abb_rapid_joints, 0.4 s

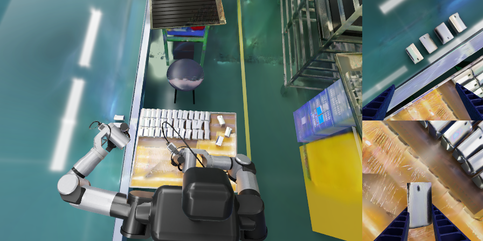R joints -54 -16 62 -112 -34 92 -50, 283 88 78, 26 30 -92, 75 -66 -1, 35. L joints -25 88 -20 -116 67 87 -4, 350 437 180, 20 31 -93, 83 -55 0, 103. Camera 68 48 1319, 34 2 -94, 4 -100 -1
T_ROB_R: MoveAbsJ [-54.4,-16.4,61.8,-111.5,-34.4,91.9,-49.8], vmax, fine, tool0;
T_ROB_R: g_MoveTo 34.6;
T_ROB_L: MoveAbsJ [-24.8,88.4,-19.6,-116.2,66.5,86.7,-4.0], vmax, fine, tool0;
T_ROB_L: g_MoveTo 103.4;

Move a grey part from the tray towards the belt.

T_ROB_R: MoveAbsJ [-56.8,-12.4,65.0,-106.1,-32.8,89.9,-45.8], vmax, fine, tool0;
T_ROB_R: g_MoveTo 24.0;
